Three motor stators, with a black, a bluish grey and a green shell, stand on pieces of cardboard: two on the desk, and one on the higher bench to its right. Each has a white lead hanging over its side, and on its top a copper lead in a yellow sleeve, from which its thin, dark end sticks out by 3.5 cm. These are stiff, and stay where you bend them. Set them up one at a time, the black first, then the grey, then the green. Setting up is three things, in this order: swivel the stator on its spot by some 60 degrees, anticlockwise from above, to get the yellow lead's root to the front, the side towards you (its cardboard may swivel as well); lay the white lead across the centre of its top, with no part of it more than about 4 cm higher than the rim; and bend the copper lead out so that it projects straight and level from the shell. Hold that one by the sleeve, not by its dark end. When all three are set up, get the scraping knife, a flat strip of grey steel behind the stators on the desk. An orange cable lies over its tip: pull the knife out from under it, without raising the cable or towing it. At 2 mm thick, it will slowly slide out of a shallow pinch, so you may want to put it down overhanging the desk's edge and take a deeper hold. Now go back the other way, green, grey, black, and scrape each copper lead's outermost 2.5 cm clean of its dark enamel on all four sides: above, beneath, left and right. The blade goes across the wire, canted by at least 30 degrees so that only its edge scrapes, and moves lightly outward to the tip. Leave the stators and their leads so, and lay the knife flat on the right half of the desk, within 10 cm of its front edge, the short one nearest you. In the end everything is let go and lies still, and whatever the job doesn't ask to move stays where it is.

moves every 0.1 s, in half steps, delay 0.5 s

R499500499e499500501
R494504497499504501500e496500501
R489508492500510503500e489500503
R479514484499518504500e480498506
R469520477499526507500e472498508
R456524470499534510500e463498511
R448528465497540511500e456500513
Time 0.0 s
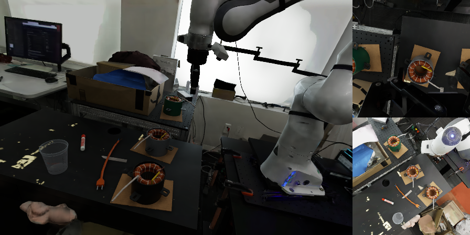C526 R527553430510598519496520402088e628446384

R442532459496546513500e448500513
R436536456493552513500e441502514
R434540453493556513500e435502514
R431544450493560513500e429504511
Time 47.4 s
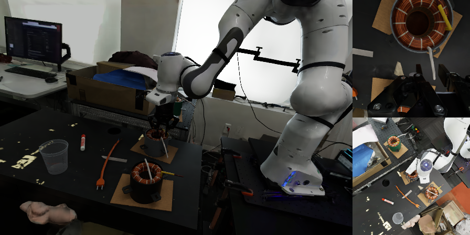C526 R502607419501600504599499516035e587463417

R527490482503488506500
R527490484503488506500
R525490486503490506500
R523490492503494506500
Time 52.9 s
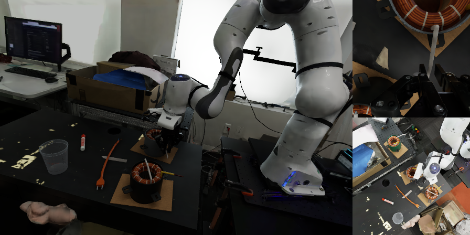C526 R509623412497600507591500542018e579468419

hold
hold
hold
hold
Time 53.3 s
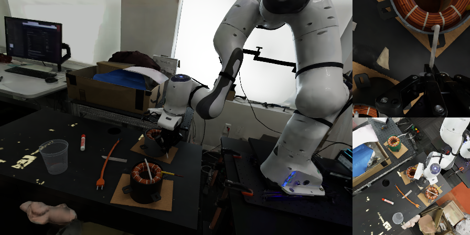C526 R509623412496600508591500542006e579468419

R497496497496506499495
R494492494492512497495
R489486489486524494495
R483482486479532493495
R480476486475536491495
R477472486470540490495
R473470487469544491495
R470470490470544493495
R469470494470546496495
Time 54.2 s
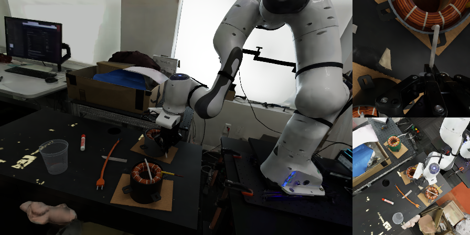C526 R508623411497600505594501535006e579469420

R469470497472548497495
R465472501475550500495
R465472504477552500495
R463476508482554501495
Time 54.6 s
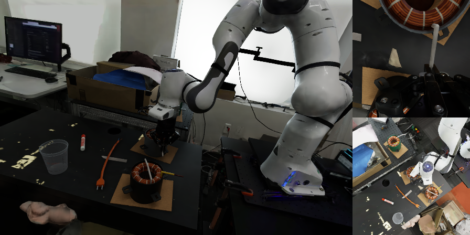C526 R504620409500600492599501513006e582470424

R463478511484556501495
R463480514490558501495
R463484517493558501495
R466486520496558501495
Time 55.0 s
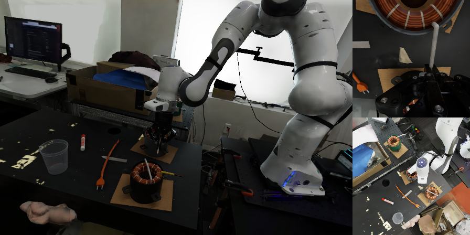C526 R500617408497598480599501489006e584472428

R466488523497558500495
R469490525500558500495
R470488527500556500495
R475488528501556499495
